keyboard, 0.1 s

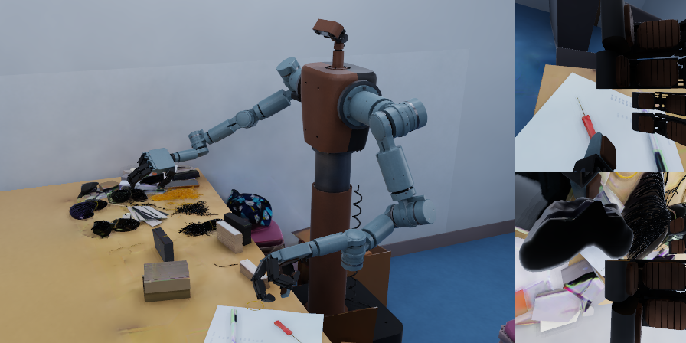R -468 848 2171, -35 89 29, 92 27 29, 106, tips -74 -55 119, -107 -175 113, -83 -188 109, -14 -81 61, 5 -92 53. L 54 801 1226, 20 84 -51, -75 -20 -63, 37, tips -73 78 105, -76 124 112, -53 136 111, -12 83 61, 8 91 52. Camera 893, 0 34 94, 100 0 0

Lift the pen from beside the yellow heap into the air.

R> f2 z3 L> z2
